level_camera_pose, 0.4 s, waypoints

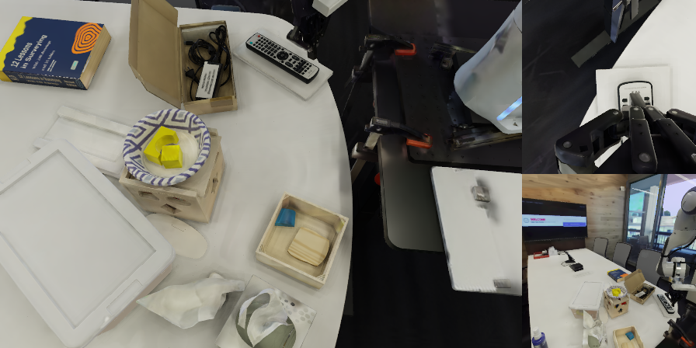R 115 604 613, 19 97 -18, -69 0 -72, 0. Camera 679, -1 90 45, 100 1 0
R529651403519597482431500428000

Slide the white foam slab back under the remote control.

R531653419522595478429500430000
